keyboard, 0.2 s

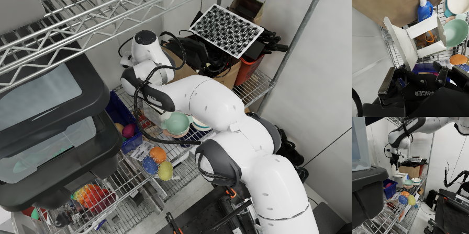R -134 875 693, -12 98 17, 45 21 -87, 88. Camera 1098, 1 85 53, 100 -1 0

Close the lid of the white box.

> d22 f8 s14 q2
